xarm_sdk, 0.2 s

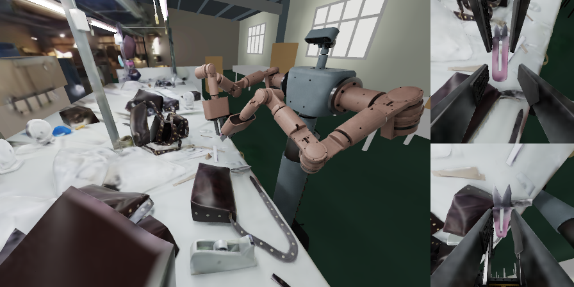R 503 -69 250, -8 24 -97, -94 -34 -1, 25. L 483 -26 237, 21 -58 -79, -94 -35 0, 43. Camera 769 747 652, -24 -84 -48, -96 28 -1
right.set_servo_cartesian([503.1, -69.5, 249.6, -179.7, 14.6, -70.0])
right.set_gripper_position(257)
left.set_servo_cartesian([483.1, -26.3, 237.3, 179.8, -38.0, -69.4])
left.set_gripper_position(450)

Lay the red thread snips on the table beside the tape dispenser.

right.set_servo_cartesian([502.7, -69.8, 248.7, -180.3, 15.0, -69.6])
right.set_gripper_position(0)
left.set_servo_cartesian([483.4, -26.2, 237.3, 179.8, -38.0, -69.4])
left.set_gripper_position(0)
